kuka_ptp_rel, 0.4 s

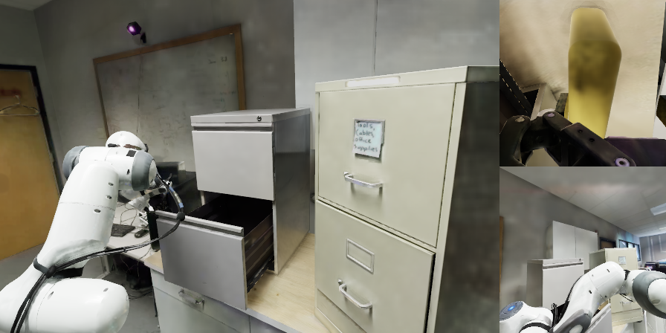R joints 25 35 18 -90 -32 131 71, 605 444 198, 31 -4 -95, 21 98 3, 83. Camera -165 -571 738, 80 55 -24, 56 -83 -5

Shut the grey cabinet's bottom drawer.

PTP_REL {A1 -0.89, A2 -11.57, A3 1.18, A4 -8.90, A5 3.38, A6 -0.47, A7 -2.31}
GRIP(83.4)
